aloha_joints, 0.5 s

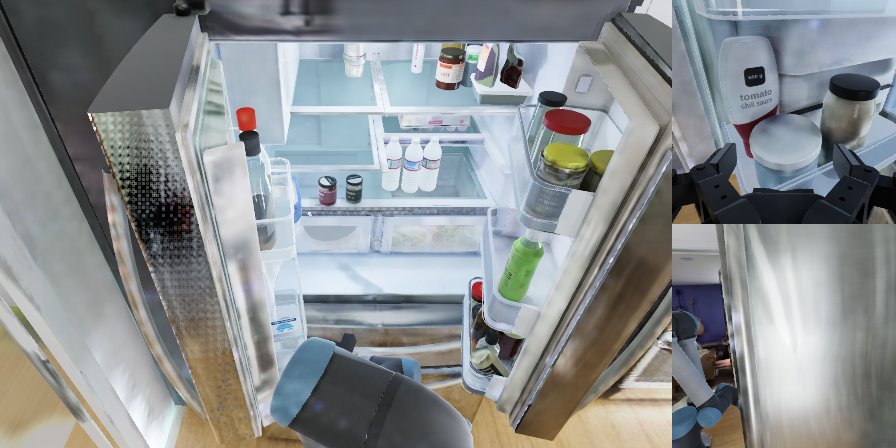R joints -207 -98 157 -127 -21 -114, 345 231 130, 31 89 -33, 95 -32 0, 85. Camera -268 146 1106, 77 0 -64, 0 -100 0
[-3.621, -1.707, 2.743, -2.216, -0.371, -1.993, 1.00]

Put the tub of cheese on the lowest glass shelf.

[-3.515, -1.465, 2.788, -2.843, -0.360, -1.622, 1.00]
